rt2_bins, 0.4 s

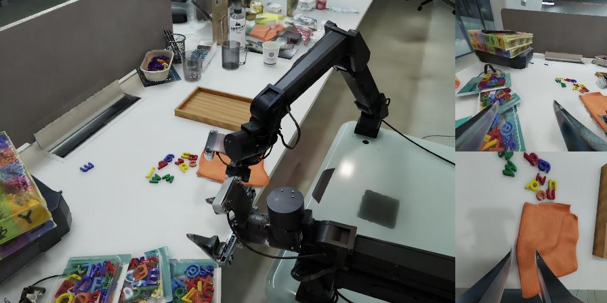R 289 87 49, 51 -11 -85, 23 -94 26, 36. L 242 315 132, 98 7 -20, 8 -100 5, 88. Camera 5 694 688, 33 -68 -65, -90 -43 0

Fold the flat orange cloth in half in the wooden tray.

0 129 135 122 126 135 130 150 128 128 128 128 128 128 0
